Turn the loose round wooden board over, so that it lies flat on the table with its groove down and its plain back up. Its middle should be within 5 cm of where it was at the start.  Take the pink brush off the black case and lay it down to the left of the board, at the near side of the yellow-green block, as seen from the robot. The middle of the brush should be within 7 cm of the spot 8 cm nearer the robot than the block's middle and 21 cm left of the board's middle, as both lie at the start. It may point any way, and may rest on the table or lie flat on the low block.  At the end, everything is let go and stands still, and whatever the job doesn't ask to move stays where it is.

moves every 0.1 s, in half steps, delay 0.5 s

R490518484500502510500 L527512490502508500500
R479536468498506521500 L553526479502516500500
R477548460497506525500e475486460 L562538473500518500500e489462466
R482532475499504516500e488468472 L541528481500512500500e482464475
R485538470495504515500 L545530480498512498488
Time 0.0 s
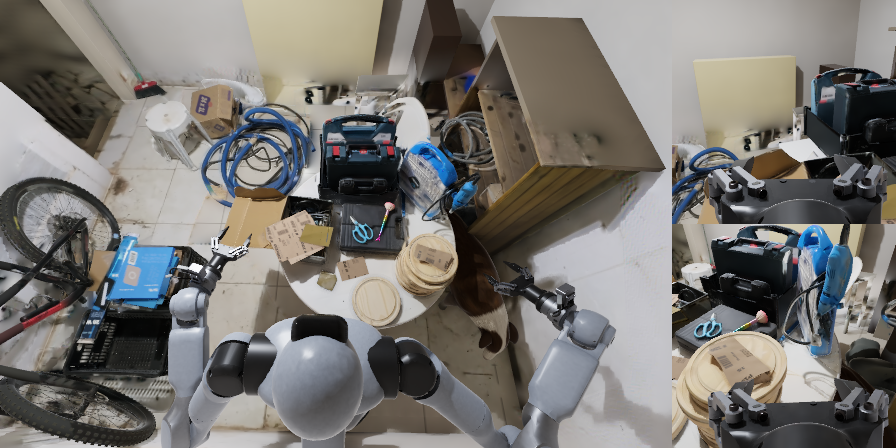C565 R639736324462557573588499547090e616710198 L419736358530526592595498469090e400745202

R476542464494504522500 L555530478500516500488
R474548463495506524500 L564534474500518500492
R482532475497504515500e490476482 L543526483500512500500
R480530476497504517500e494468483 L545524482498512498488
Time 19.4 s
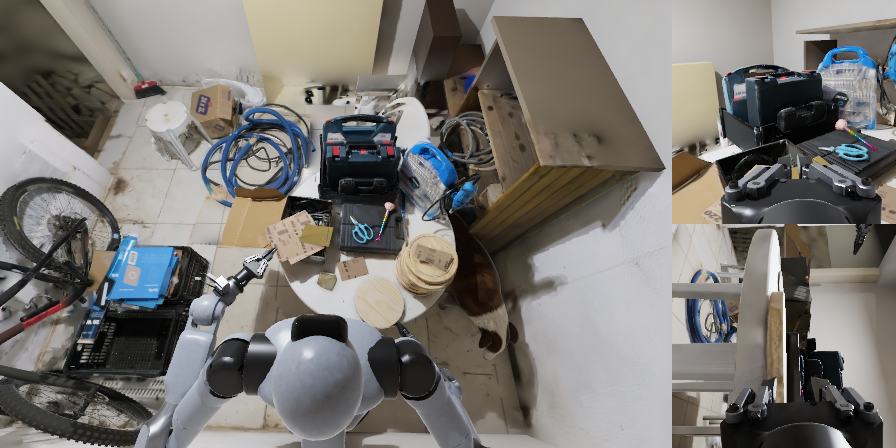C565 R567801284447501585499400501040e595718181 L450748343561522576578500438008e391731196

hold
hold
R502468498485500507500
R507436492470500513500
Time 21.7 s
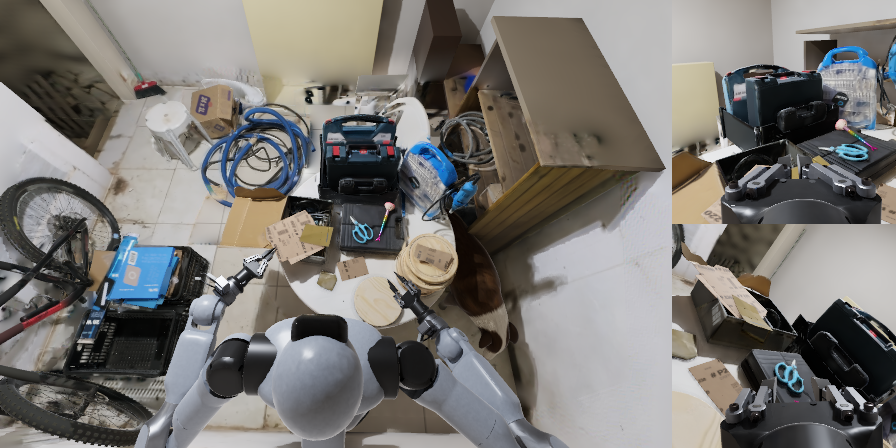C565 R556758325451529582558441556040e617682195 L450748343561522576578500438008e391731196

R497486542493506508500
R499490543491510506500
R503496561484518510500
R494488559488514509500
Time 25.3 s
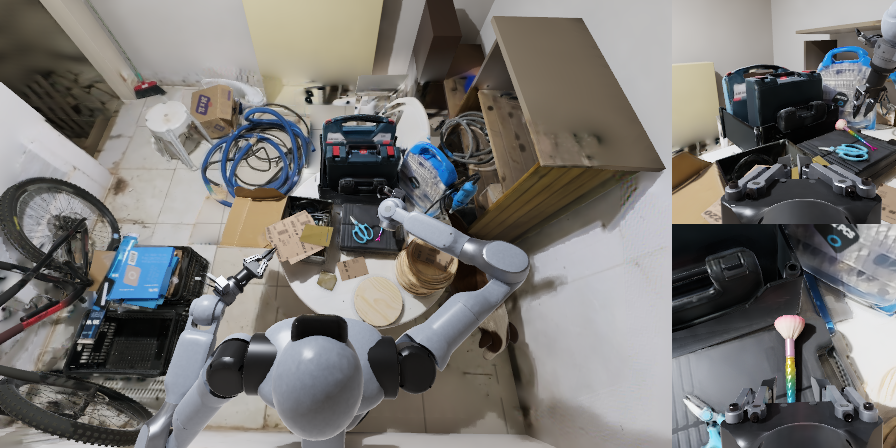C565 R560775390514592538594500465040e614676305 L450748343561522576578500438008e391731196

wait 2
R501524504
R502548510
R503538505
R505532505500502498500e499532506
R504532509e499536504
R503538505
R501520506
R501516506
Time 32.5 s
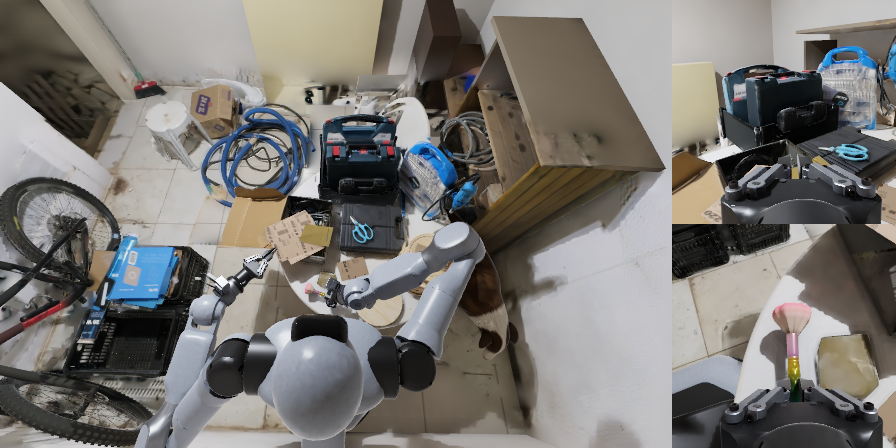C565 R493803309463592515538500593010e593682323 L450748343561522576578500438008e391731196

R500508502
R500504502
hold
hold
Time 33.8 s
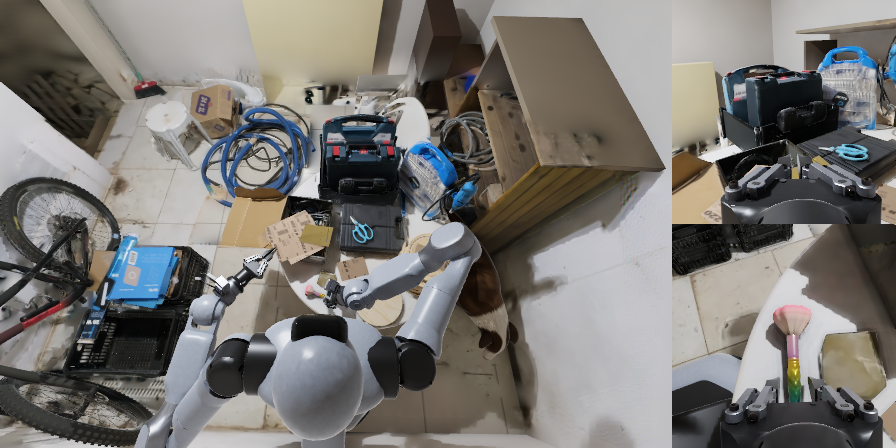C565 R493806309462592514537500593039e592684324 L450748343561522576578500438008e391731196

R504478499
R508456500
R522426510
R536408517
R549402528
R556406533
R536446525e533434446
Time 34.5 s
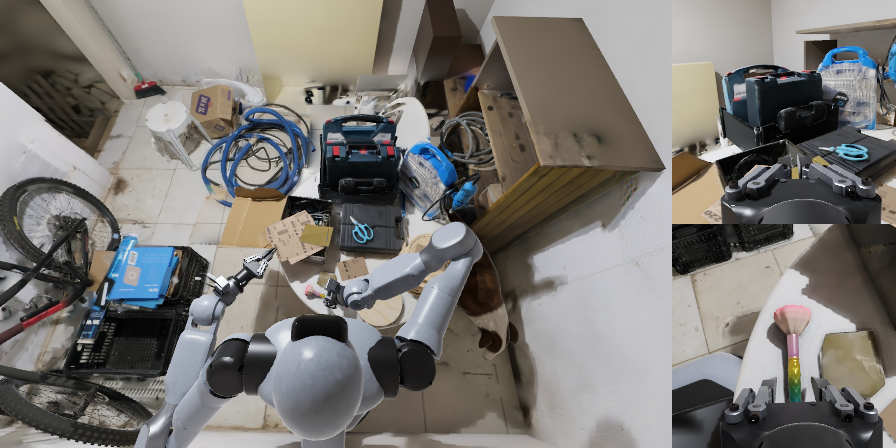C565 R494802308463592514537501593040e595680321 L450748343561522576578500438008e391731196

R508482510e497466488
R503500497
hold
hold
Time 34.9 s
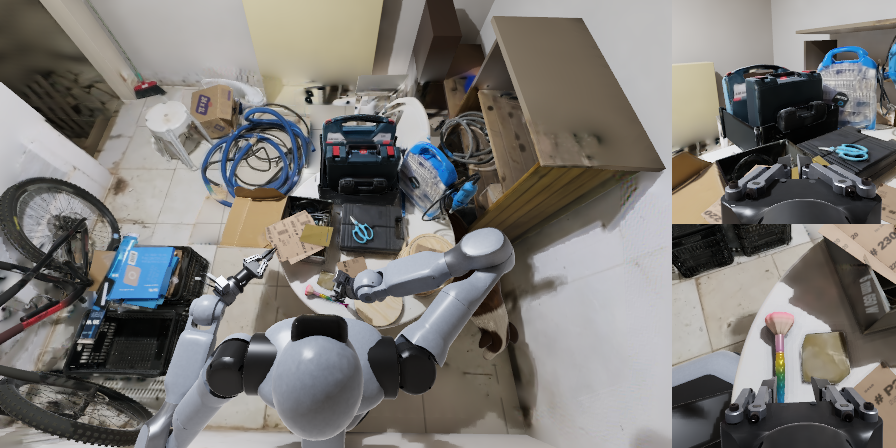C565 R504784313463592513536501593040e605667311 L450748343561522576578500438008e391731196

hold
hold
hold
hold
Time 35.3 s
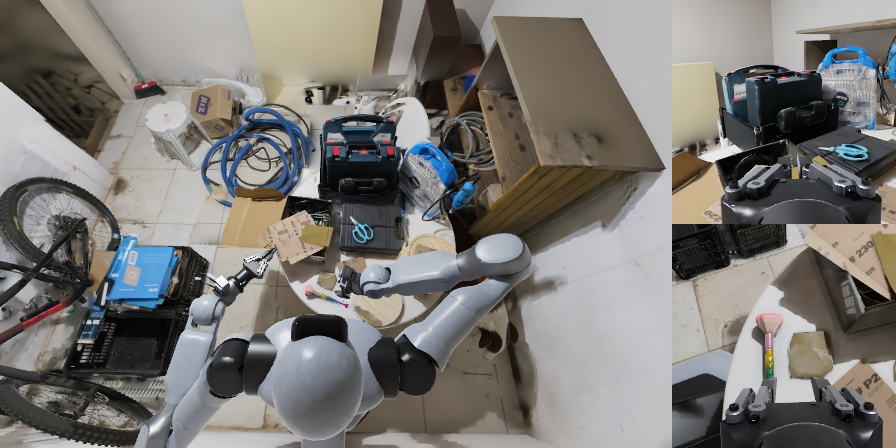C565 R505782314462592514537501593040e608660306 L450748343561522576578500438008e391731196

hold
hold
hold
hold
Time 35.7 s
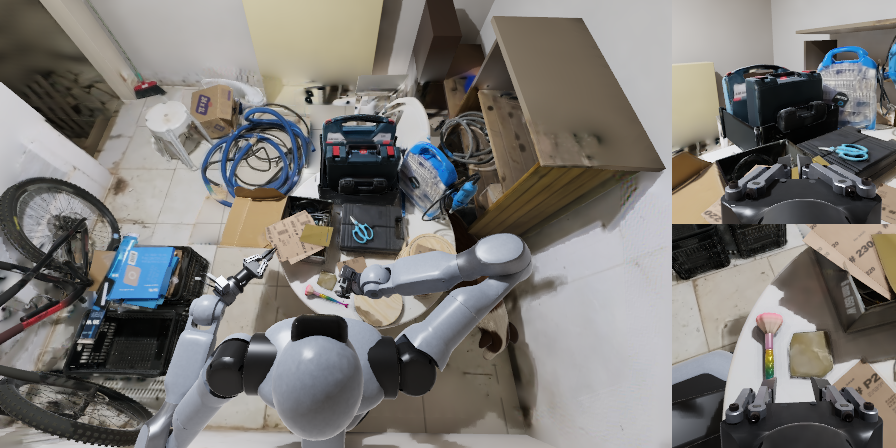C565 R505782314462592514536500593040e608660306 L450748343561522576578500438008e391731196

hold
hold
hold
hold
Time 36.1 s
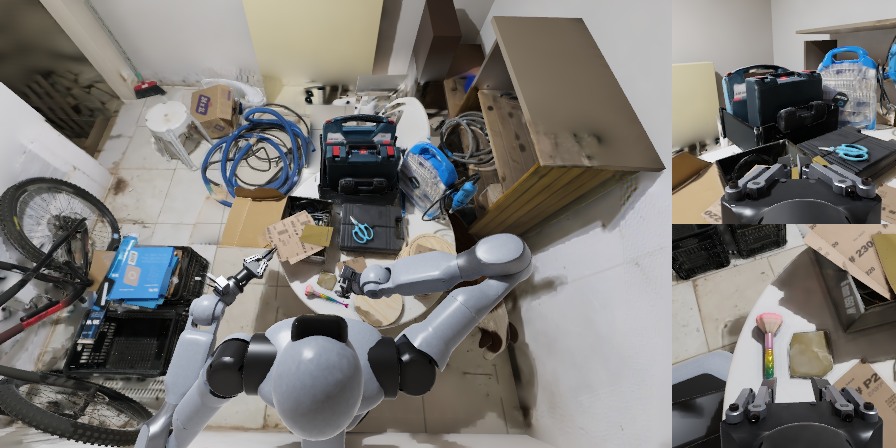C565 R505782314462592514537500593040e608660306 L450748343561522576578500438008e391731196

hold
hold
hold
hold
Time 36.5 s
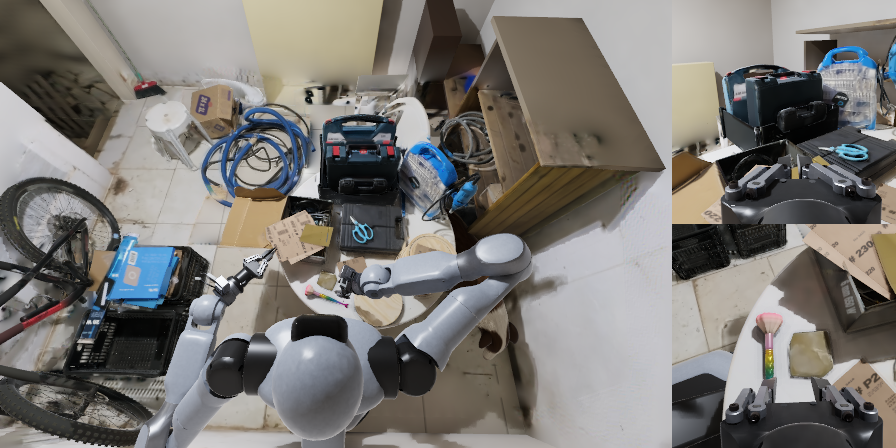C565 R505782314462592514537500593040e608660306 L450748343561522576578500438008e391731196

done
